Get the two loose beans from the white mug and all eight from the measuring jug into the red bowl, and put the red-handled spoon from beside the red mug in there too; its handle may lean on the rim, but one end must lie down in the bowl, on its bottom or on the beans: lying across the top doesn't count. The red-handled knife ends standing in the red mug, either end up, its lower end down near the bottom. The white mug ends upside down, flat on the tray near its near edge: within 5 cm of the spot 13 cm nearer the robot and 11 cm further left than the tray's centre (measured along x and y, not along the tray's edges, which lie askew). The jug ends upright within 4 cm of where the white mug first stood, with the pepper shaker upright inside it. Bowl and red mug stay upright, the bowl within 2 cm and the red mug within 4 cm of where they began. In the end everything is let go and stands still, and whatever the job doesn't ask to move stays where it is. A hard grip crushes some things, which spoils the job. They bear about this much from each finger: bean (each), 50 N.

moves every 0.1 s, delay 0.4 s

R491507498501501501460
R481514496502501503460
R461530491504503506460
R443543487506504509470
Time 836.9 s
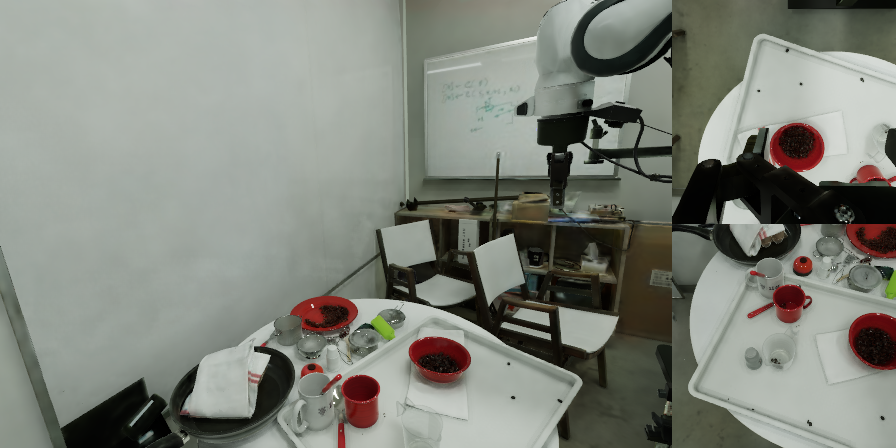C515 R608541410507600505445508417084e672445313

R432552483507506510480
R428556482507506511489
R426556482507507512500
R426555483507507512500
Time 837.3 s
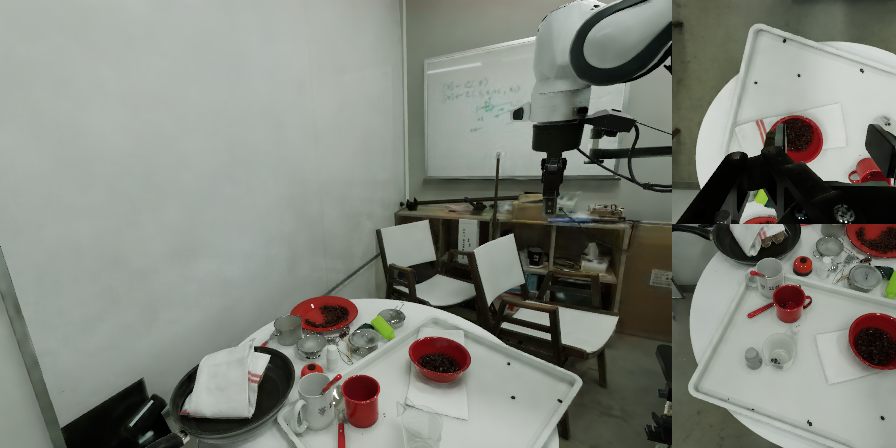C515 R602546409504600508445509417056e671445314

R426554484506507512500
R425553485507507512500
R424553487508507511500
R423553488508506511500
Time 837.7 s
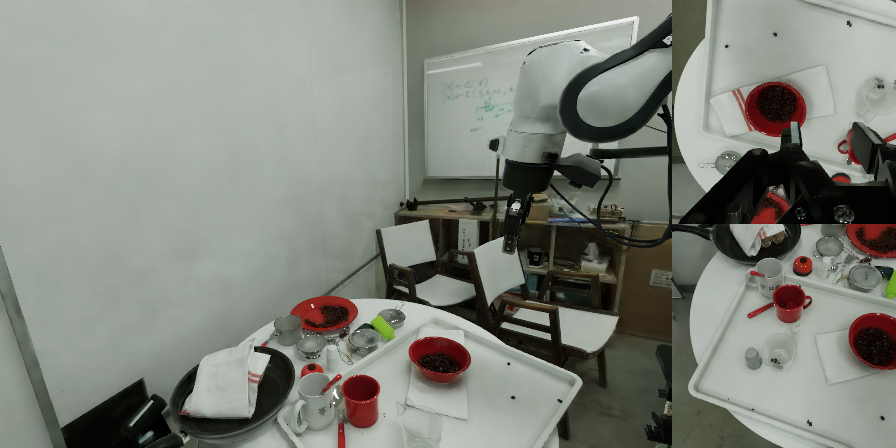C515 R581561404493598517440509421040e661445320

R419552490507506512500
R416552493507506512500
R415552498508506512500
R414553501509506511500
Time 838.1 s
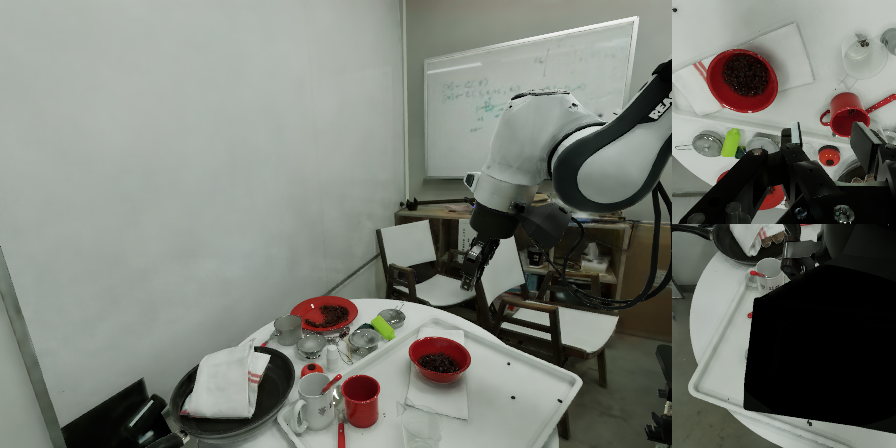C515 R560576397482595526434508426040e646448328

R412554502510506511500
R409554503511505511500
R410552503511504511500
R412551504511503511500
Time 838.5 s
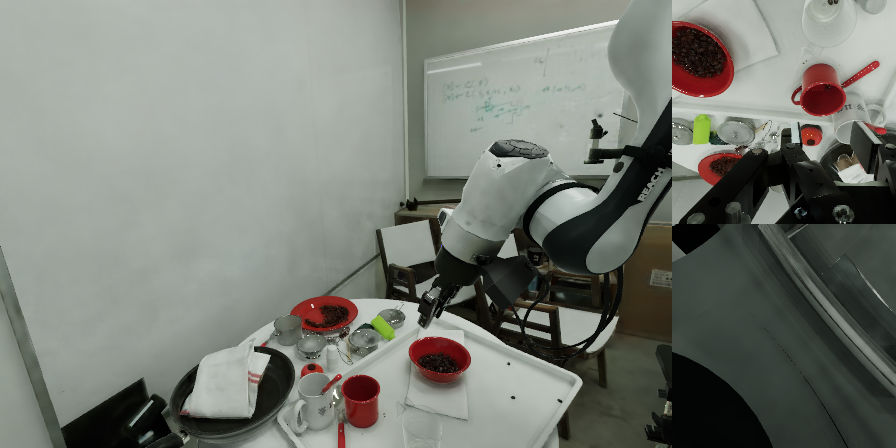C515 R541589392473591532429504430040e629455335

R427542506509502509500
R441533507508501508500
R461519508505500506500
R475508509504500504500
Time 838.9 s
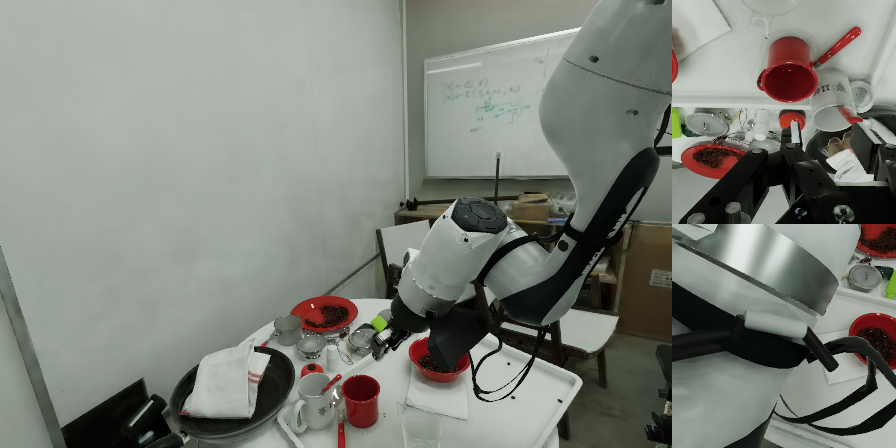C515 R516605390467584542423501436040e601474323

R485500509502500503500
R489496508501500503500
R491496506
R493498505
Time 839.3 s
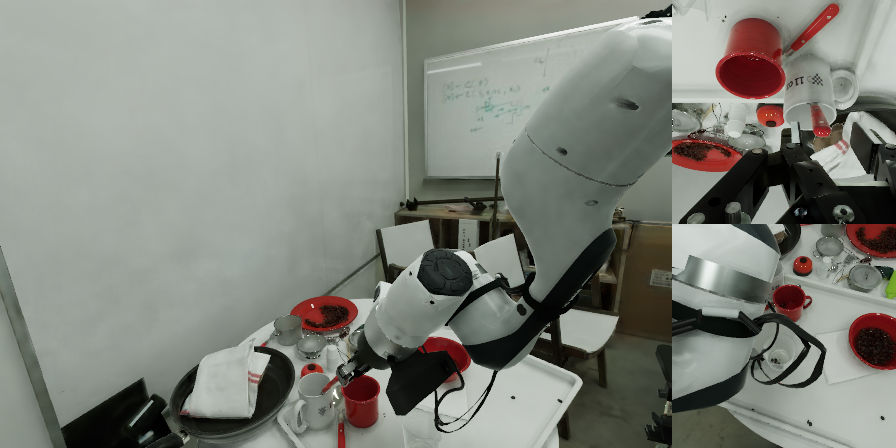C515 R502615389463580547422501437040e589491316

R495500504
R496502502
R498502501
hold
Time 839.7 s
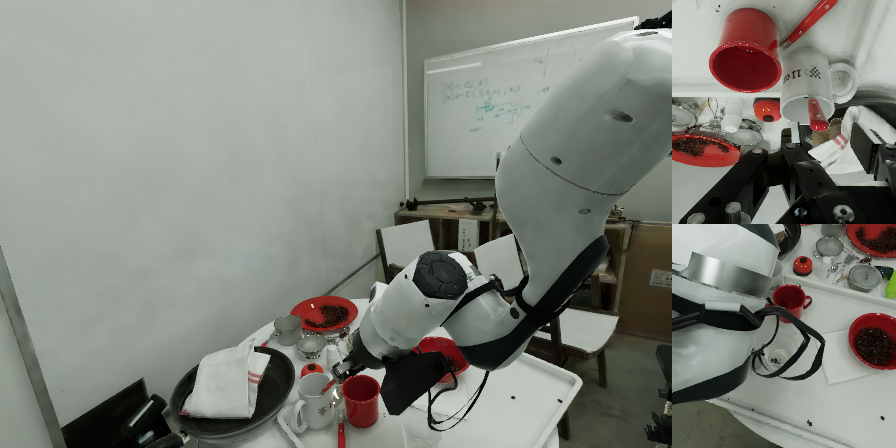C515 R499615390462579548422500437040e588493315

hold
hold
hold
hold
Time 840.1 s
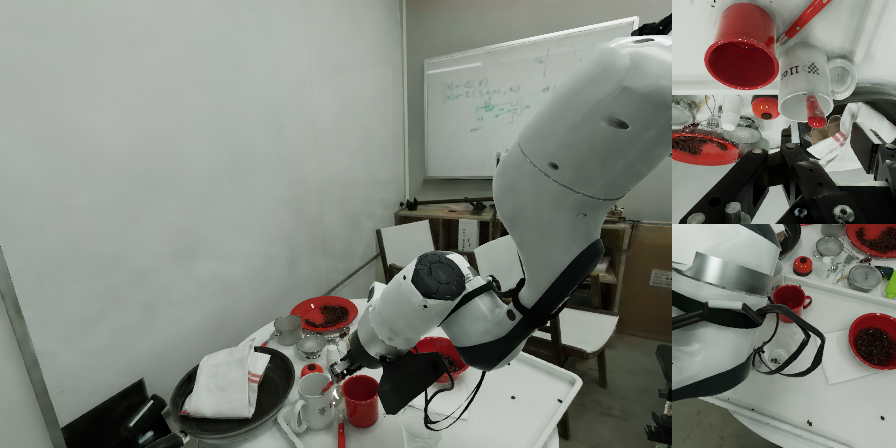C515 R498615391461578548422500437040e588494316

R497507507500496499500
R493514513499492499500
R493515512499492499500
R491519513500492498500
R490519510500494498500
R488518506500494498500
R488515503500495499500
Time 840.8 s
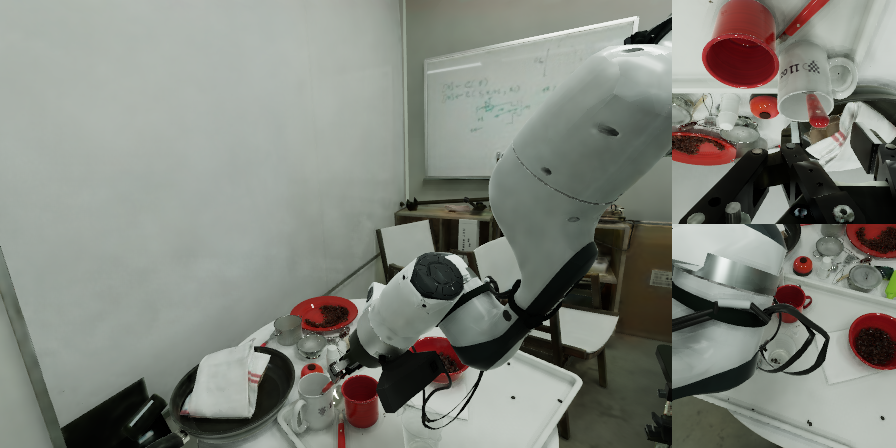C515 R498616393459578547423499436040e587496318

R490512503501496499500
R491510503501496498500
R492509502501497498500
R493509502501497498500
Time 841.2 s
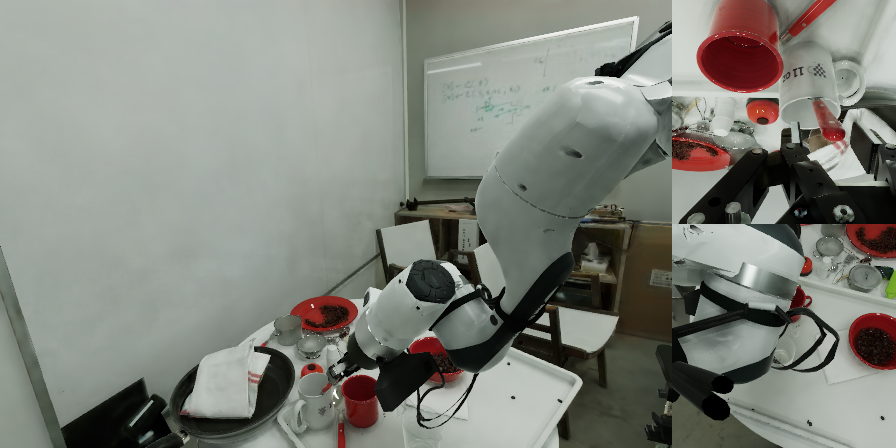C515 R496622397458579545425498433040e586500324

R494509504501497498500
R494509504501497498500
R495507503501498498500
R496505501501498498500
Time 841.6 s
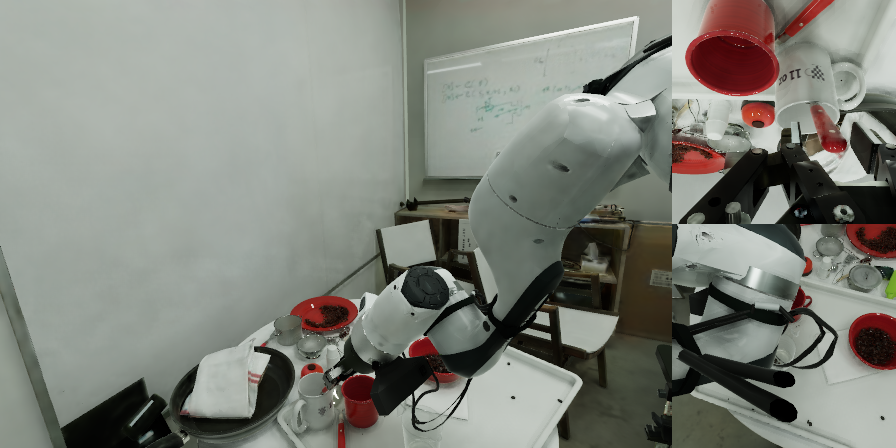C515 R494624398457579545426498433040e585503326

R497503500502498498500
R498501499502498498500
R499501499501498498500
R499500499501498498500
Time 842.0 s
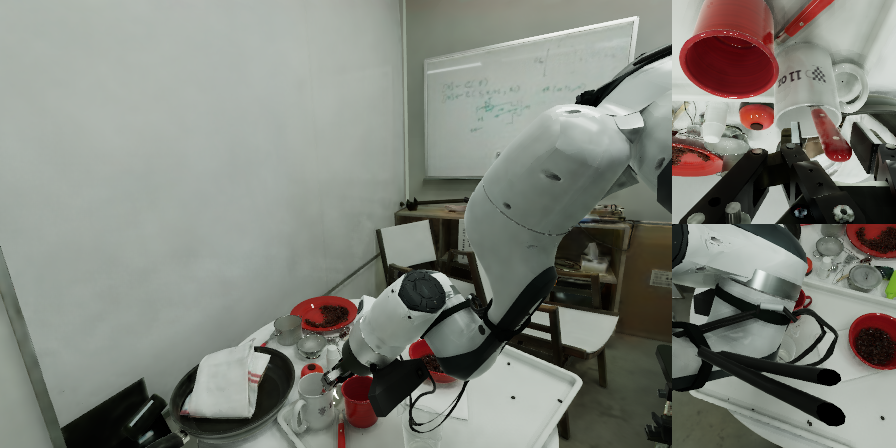C515 R493627399457579544426497432040e585506328

R499500499501498498500
hold
R501500500501500498461
R501500501500500499461
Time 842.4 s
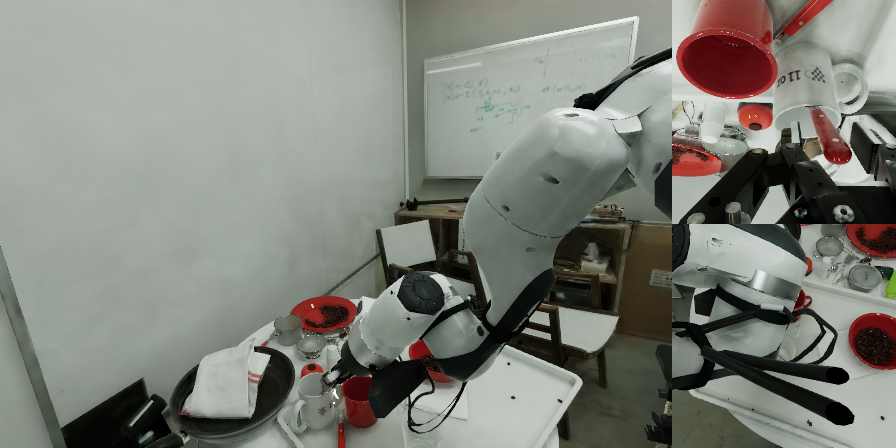C515 R492627399456578544427498432040e585506328

R501499500500500499464
R501499500500500500474
R501498500500500500483
R501498500500500500483
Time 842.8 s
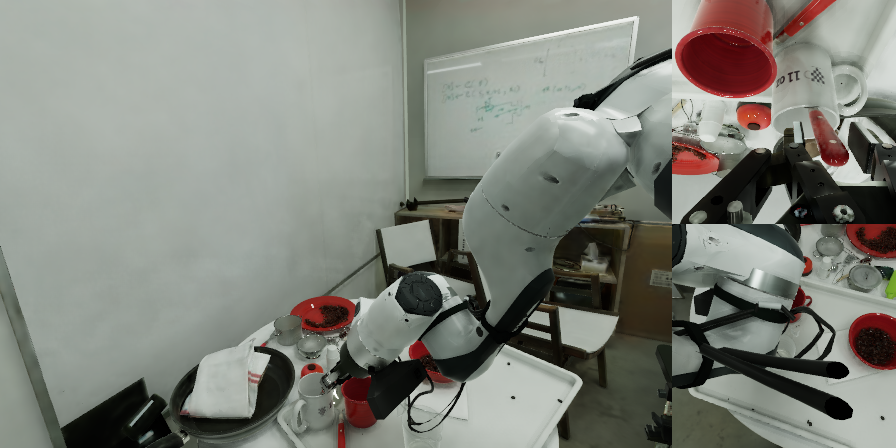C515 R492627399457579544428499431036e585506328

R501498500500500500483
R501498499
R501498499
R501498499
R501498499
R504489502497499500490
R507480504495498499490
R513465510490497498490
R513462511490497498490
R516456512488495499490
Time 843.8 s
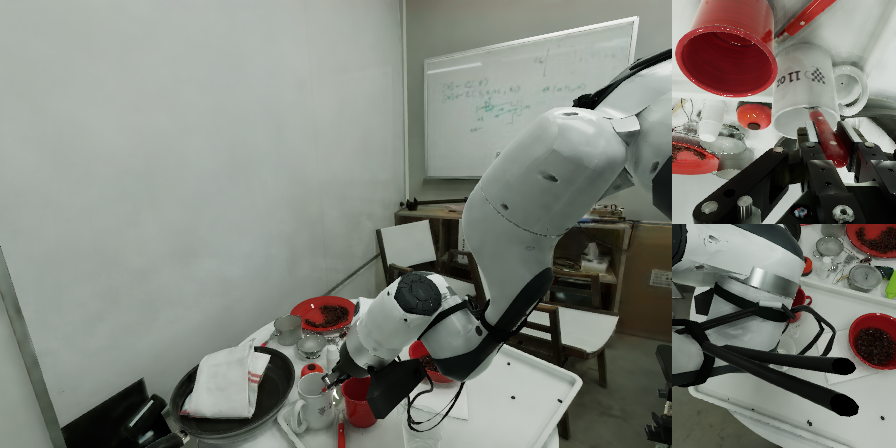C515 R492627399457579544428500431018e586505330

R515459508490495499490
R517464504488495498490
R515469500488495497490
R515464502485494497490
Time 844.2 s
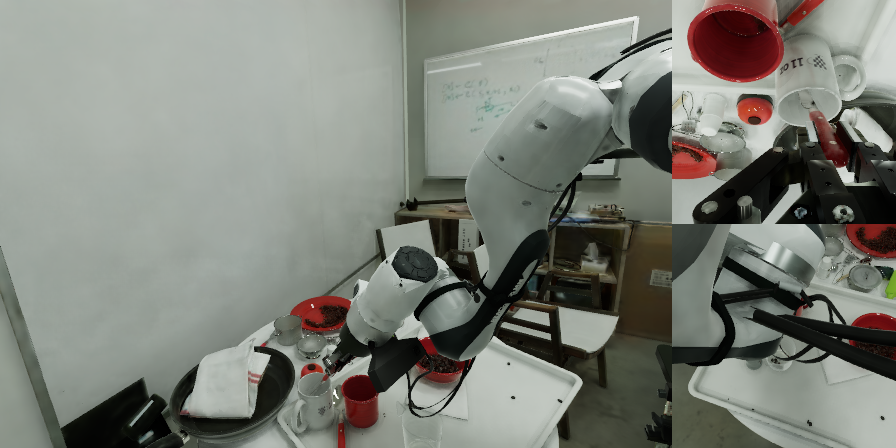C515 R492621402457582538430496429018e591498340

R513472501486495497490
R521475509481493497490
R520489505483494497490
R526487513476491497490
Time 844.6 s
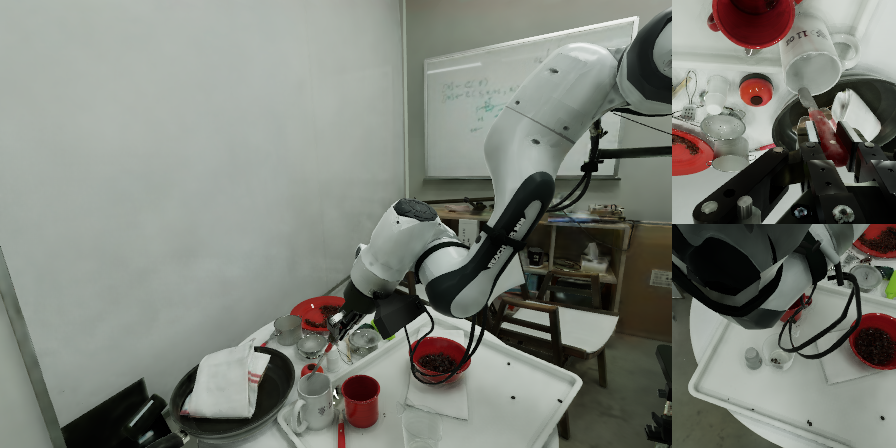C515 R495606408456585529434490426017e606487358

R535501525469489497490
R542510536463486497490
R539525544462487500490
R532538543462488502490
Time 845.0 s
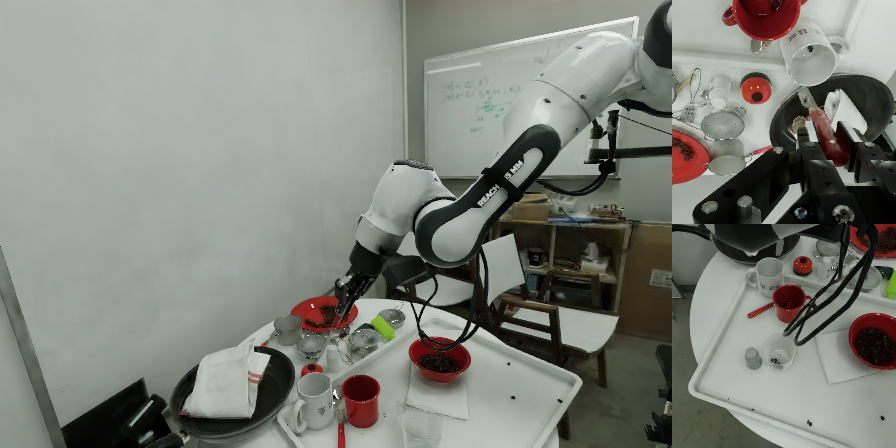C515 R500592414458590512439482423017e624484372

R514544528468491503490
R499545514474494503490
R486535500482497503490
R479525493488499503490
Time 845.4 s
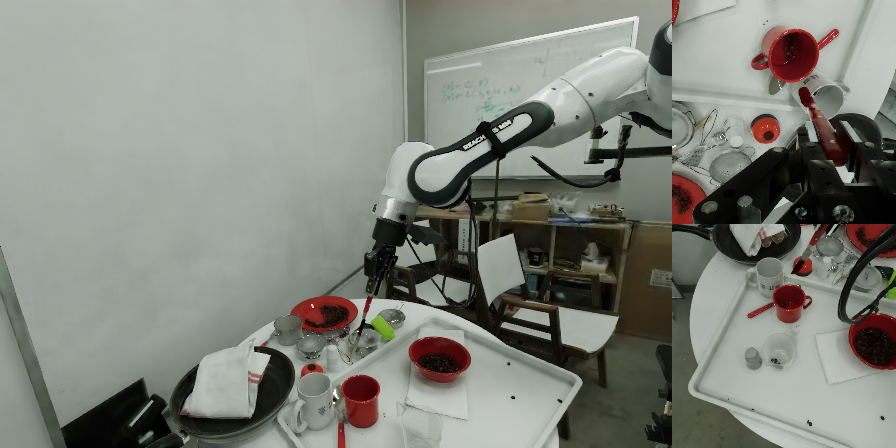C515 R519590426467592481447465423017e637491383

R478516490492501502490
R481510489494501502490
R485509490494501501490
R488510490494501501490
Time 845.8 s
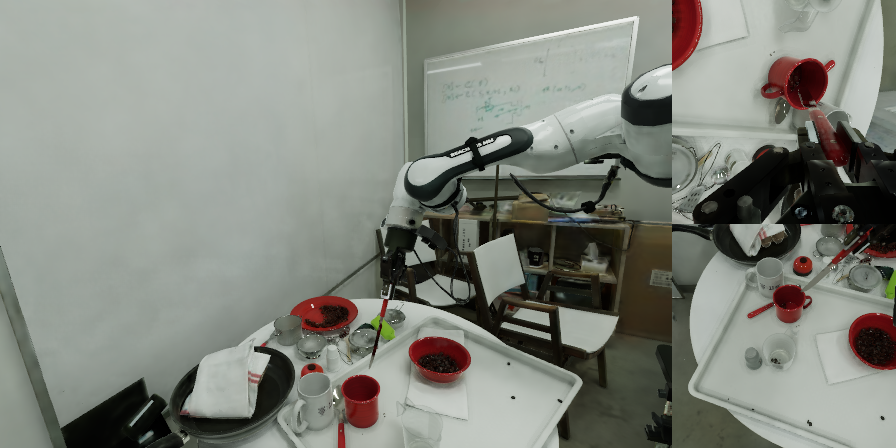C515 R526599435469586460453449428017e637507390

R490512493496501501490
R494511497
R498507500
R500502502
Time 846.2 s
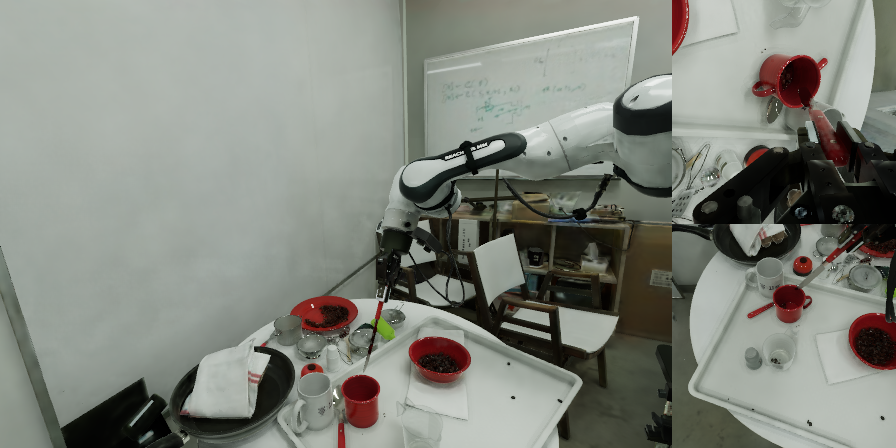C515 R523599433468584457454446429017e635511389

R501498502
R502497501
R502498500
R502498499
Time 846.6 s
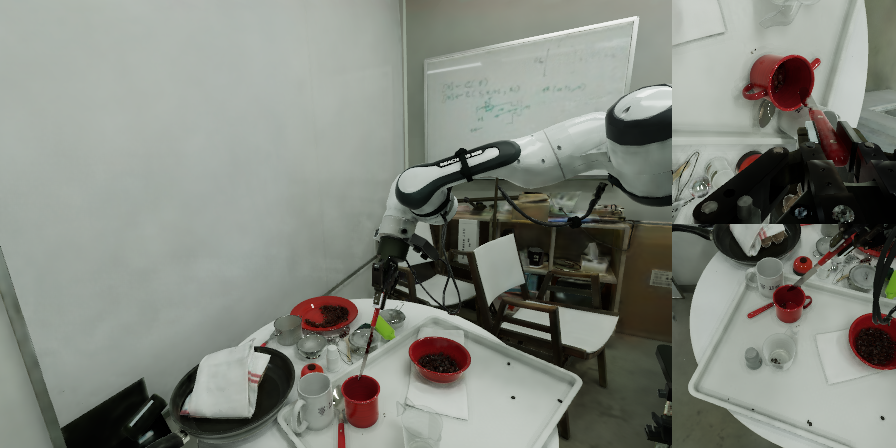C515 R521603431467582454454443431017e632514389

R502498499
R502498499
R502499499
R502500498
R502501498
R502501498
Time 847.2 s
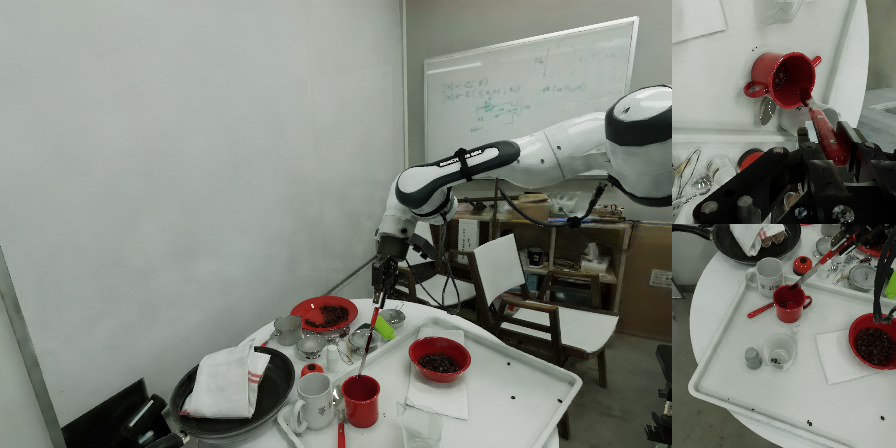C515 R521602432466582454454443431017e632514389

R501501498
hold
hold
hold
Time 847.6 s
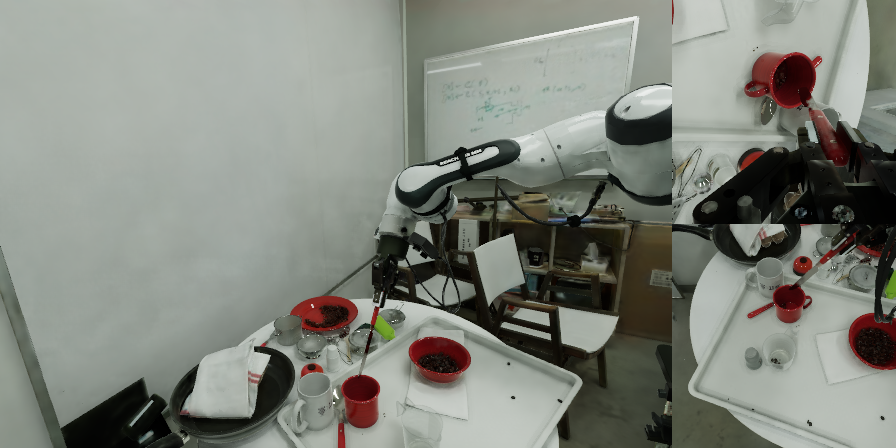C515 R521602432467583455454444431017e632514389

hold
hold
R498509499
R496518496
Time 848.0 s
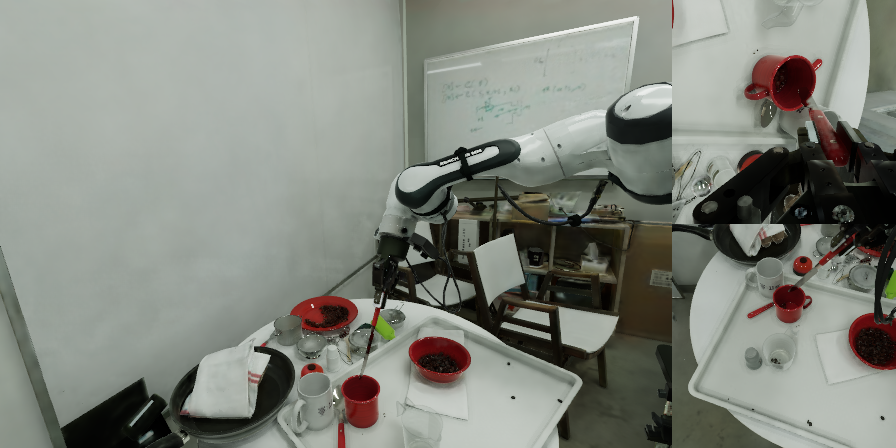C515 R521602432468583455454444431017e632514389

R494528494
R492534493
R490537492
R489538493
R490528496
R490525498
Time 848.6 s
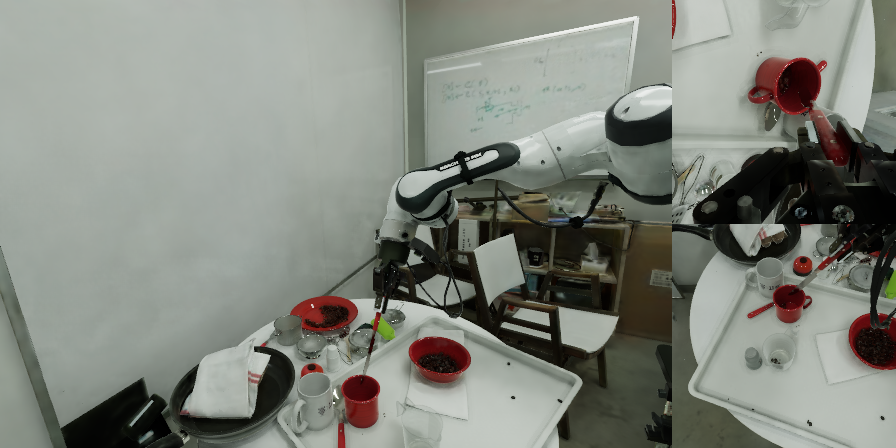C515 R521606431468584455453445431017e632514389

R490521500
R490521501
R490519501
R489518502
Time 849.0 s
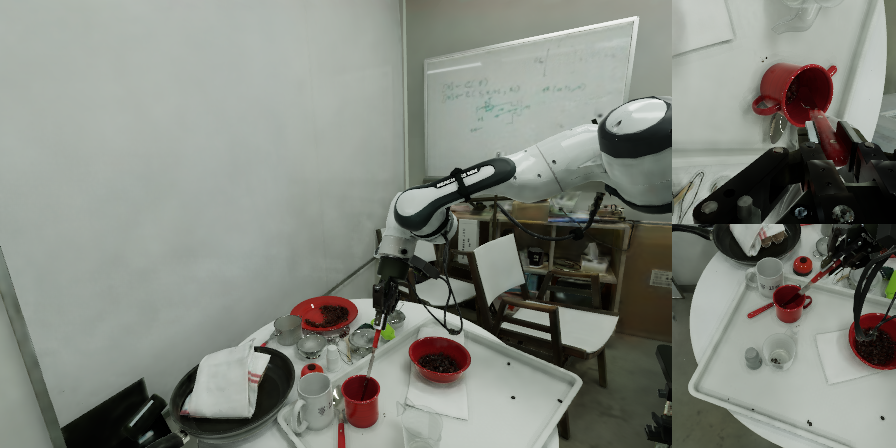C515 R521616428468584455453445431017e630518389

R489516502
R489516502
R490516502
R490516502
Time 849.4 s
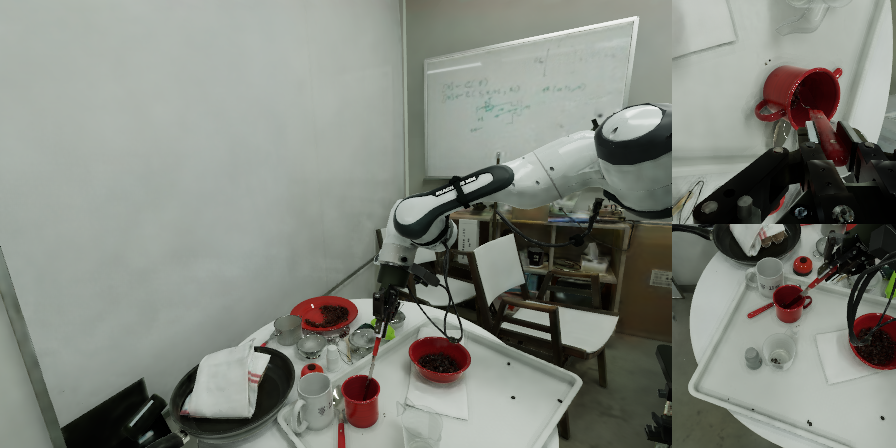C515 R520620427469583455453445431017e630521389

R491514503
R491511503
R491509503
R491507503
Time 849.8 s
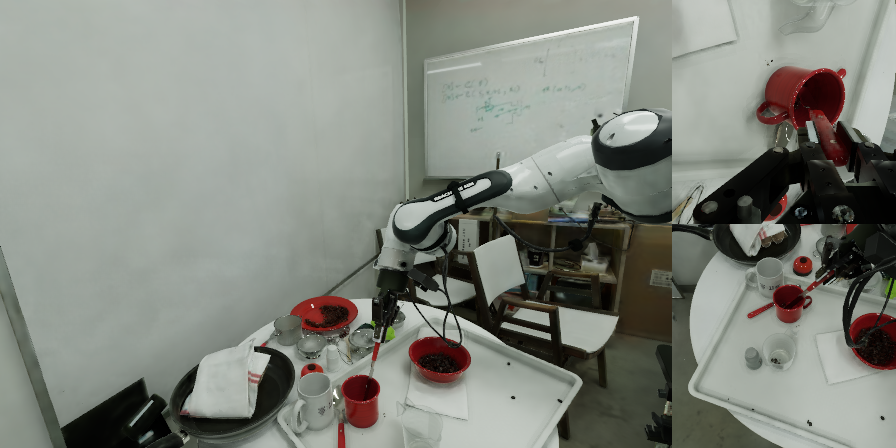C515 R520623427469583455453445431017e629522388

R491507503
R492507503
R493506503
R495504505
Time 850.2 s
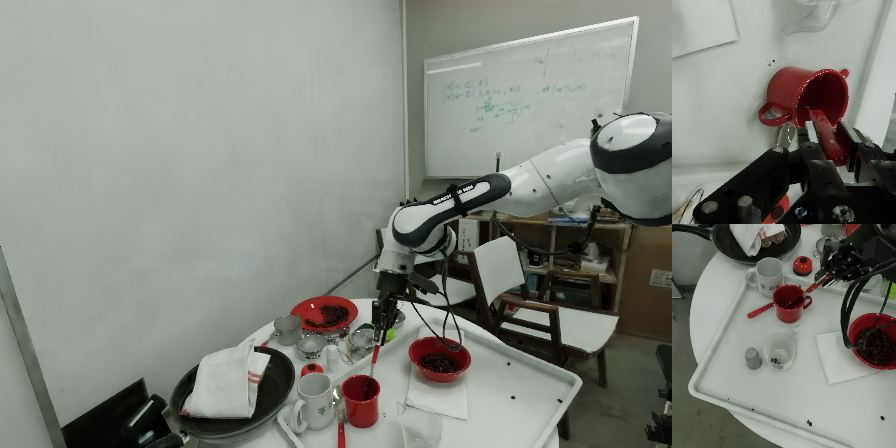C515 R520624427468583455453445431017e628524388

R498500506
R500498505
R501496502
R501496499
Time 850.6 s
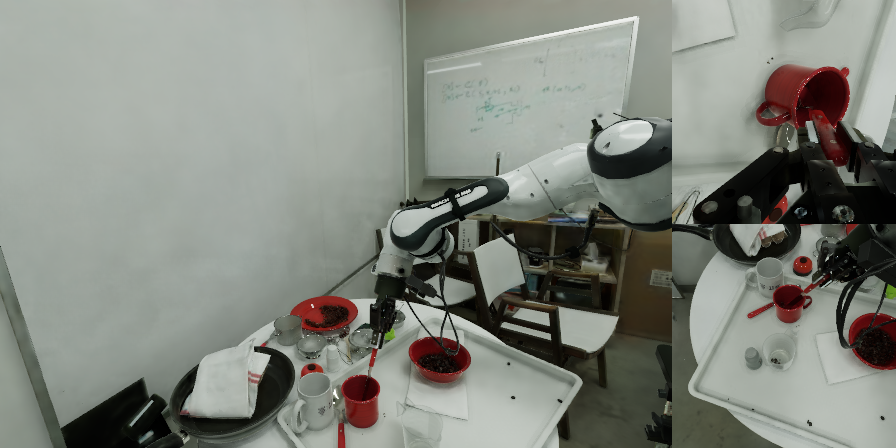C515 R518626426468583455454444431017e627526388

R501497497
R501498497
R501499497
R501499498
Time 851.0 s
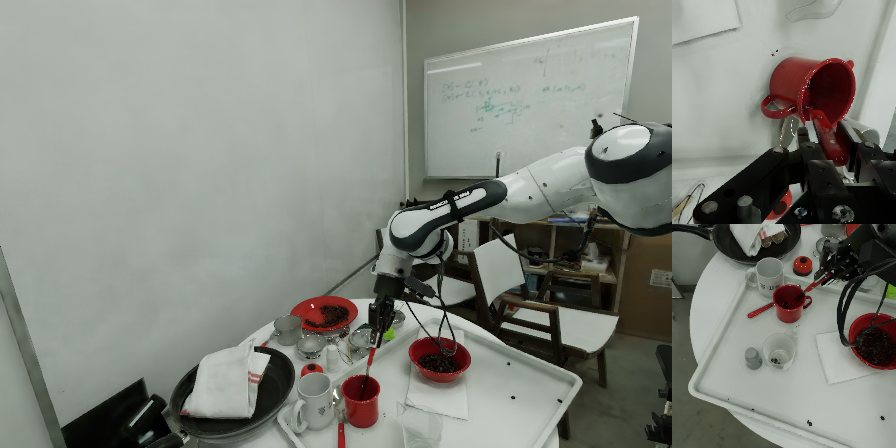C515 R517627428467583456454444431017e626527387

R501500499
hold
hold
hold
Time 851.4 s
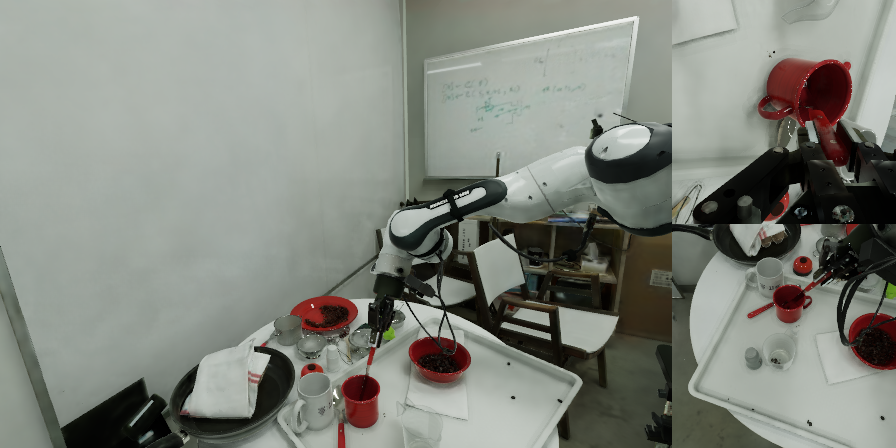C515 R517626427467583455454444431017e626527387

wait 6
R502500500500500499517
R502500500500500499517
R501500500500500500517
R501500500500501500509
hold
hold
hold
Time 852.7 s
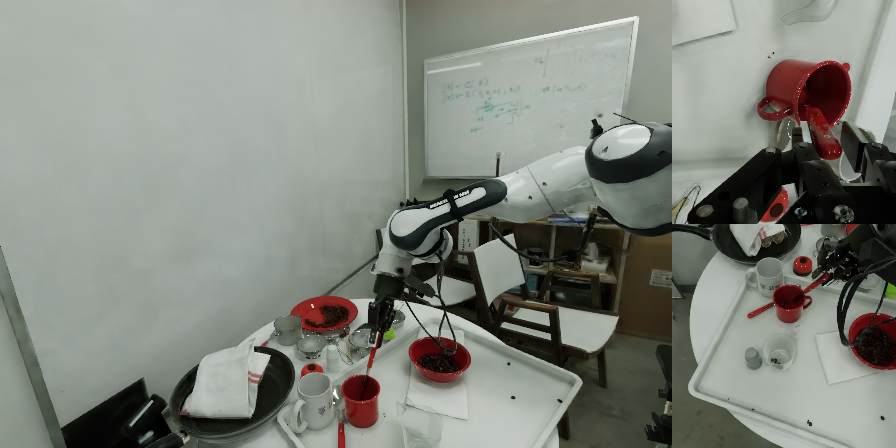C515 R517626427467583455454444431030e626527387

hold
hold
R499498501
R499498501
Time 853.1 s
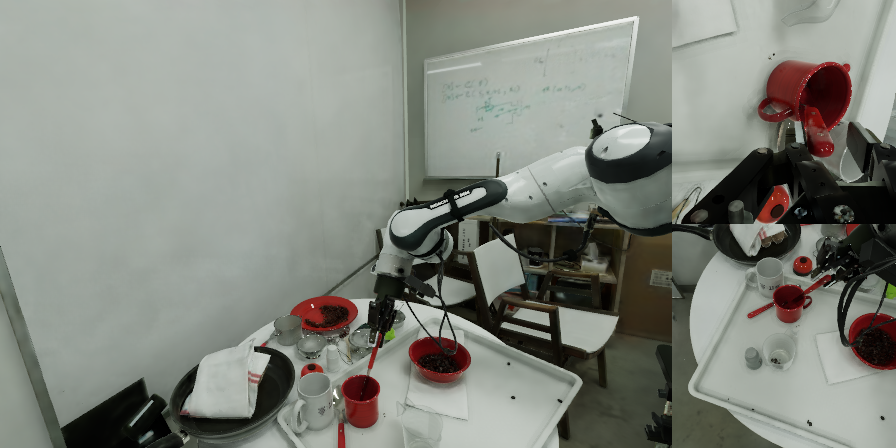C515 R518626427467583454454444431034e626527387

R502490505
R505481509
R510469514
R514459517
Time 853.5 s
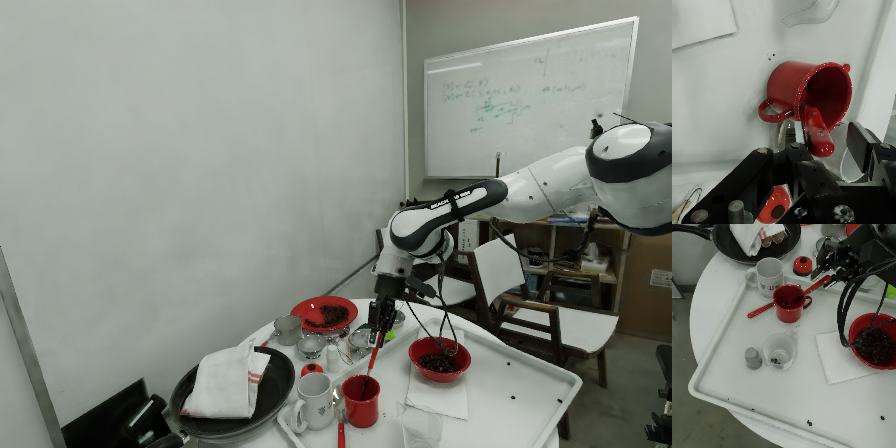C515 R518626427467583454454444432034e627527387

R507461508505502501500
R498466498510504502500
R484478483520508504500
R475489472527510505500
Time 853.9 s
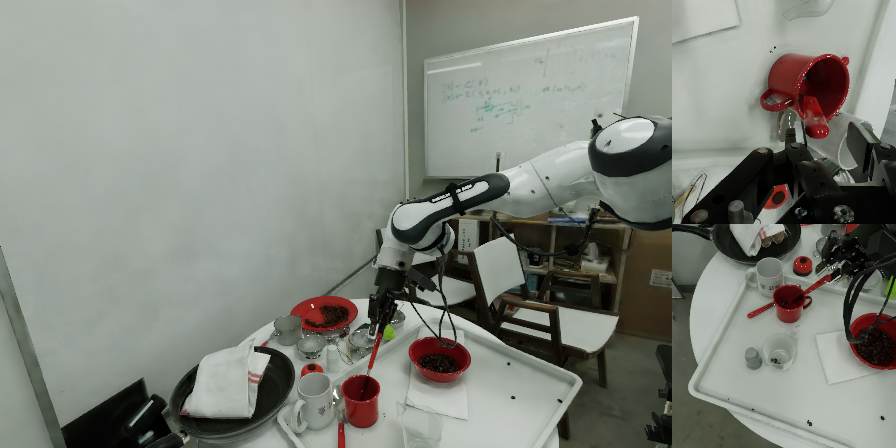C515 R518621431466583456453445431034e628524388

R473510464532512505500
R475526463535513504500
R476537469534513503500
R481526480526509503500
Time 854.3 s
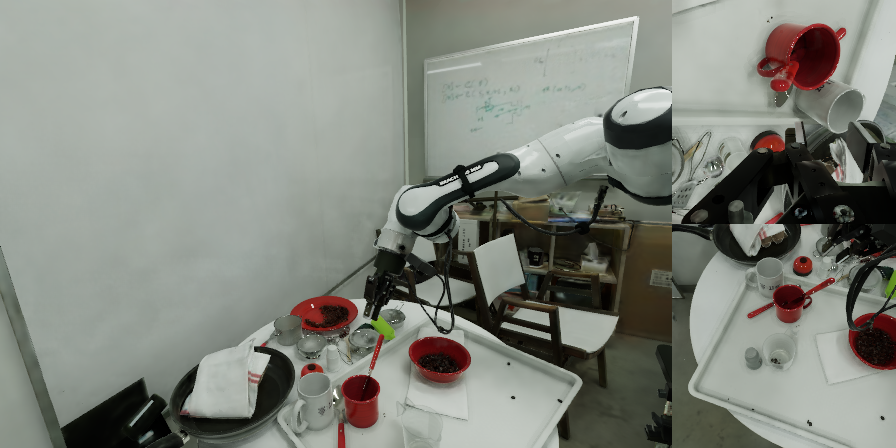C515 R514611433458586470451451428034e631513388

R478522488523508503500
R478509498520507503500
R470512500524508504500
R460517496528510506500
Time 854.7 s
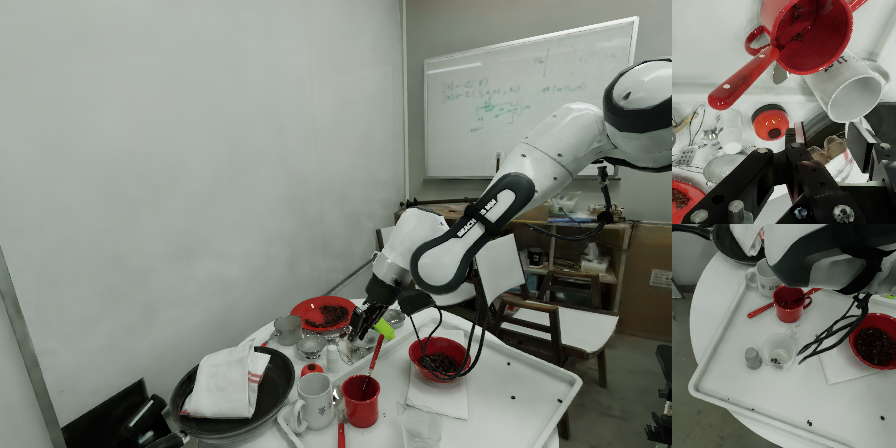C515 R505620422451587505443472423034e622503381

R456516494526509506500e426555396
R452516490524506507500e440565405
R454510490518501506500
R463508494512497505500
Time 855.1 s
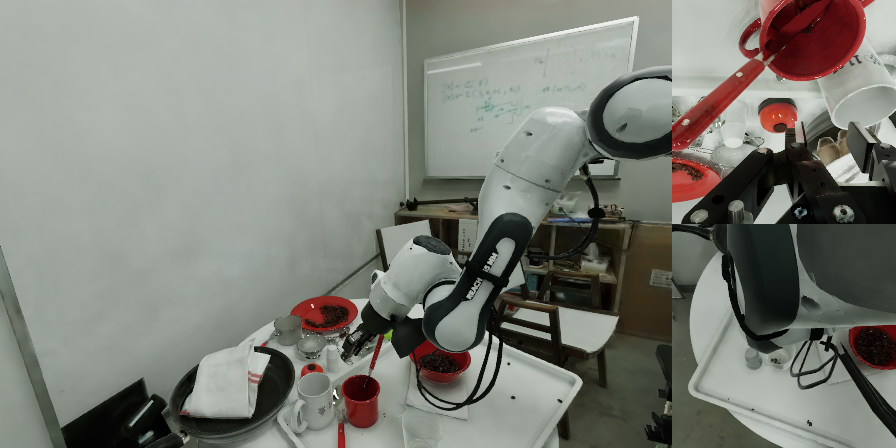C515 R501627420451583527436486425034e603504363

R475506502507496503500
R483503510505497502500
R485501508504497502500
R483501503503497502500
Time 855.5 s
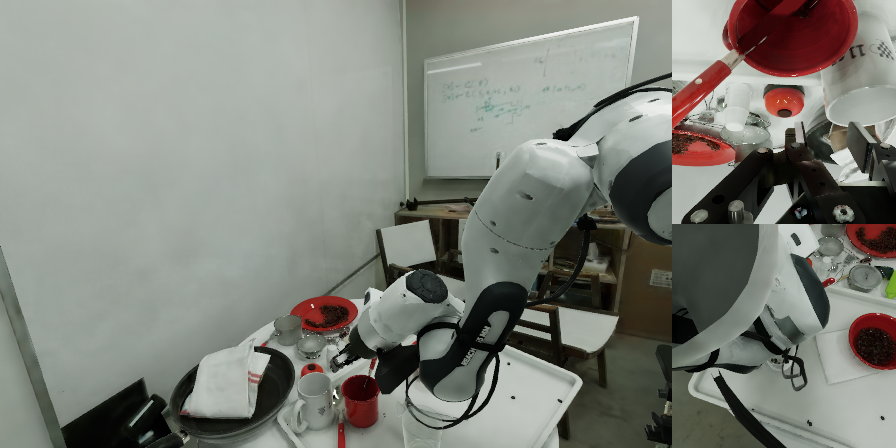C515 R494630416452575546429498430034e586513339

R483501499502497502500
R484500497502497502500
R488497498
R493496499
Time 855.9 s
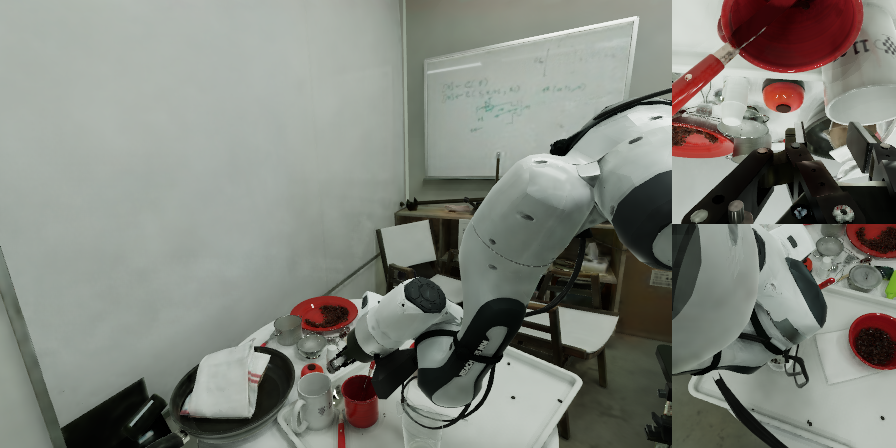C515 R493631418451573548430500429034e585517337

R497496500
R500497501
R502498500
R502499500
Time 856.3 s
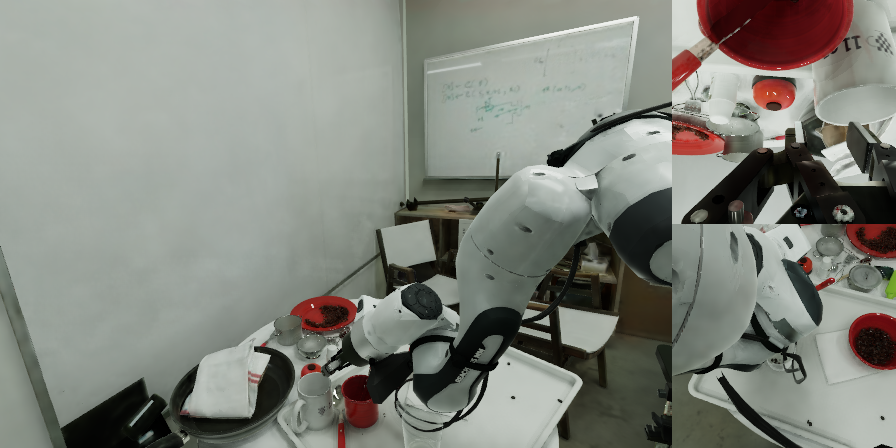C515 R489632418449571548431499428034e585520337

R502500499
R502500499
R502500499
R502500499
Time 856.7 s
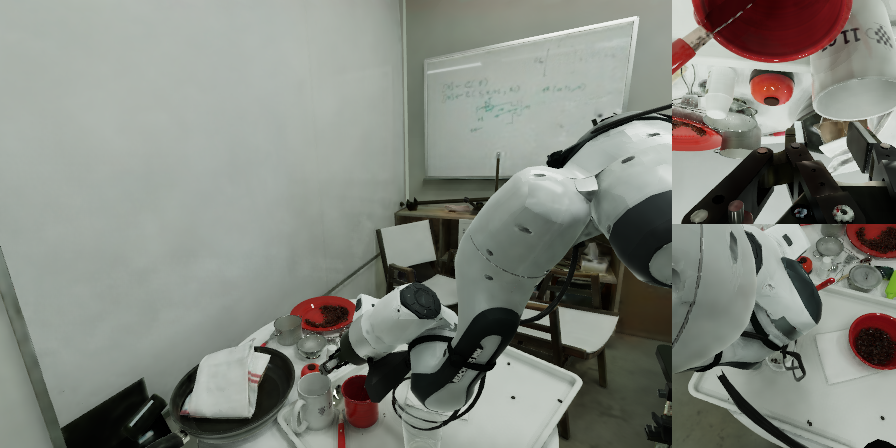C515 R488631418448570548432500427034e585521337

R502500499
R502500499
R502500499
R502500499
R502500499
R502500499
hold
R501499499
R500498499
R500498499
R497506502500501500494
R494515505500501500494
R494516505500500500495
R491521507
R489523509
R487524511
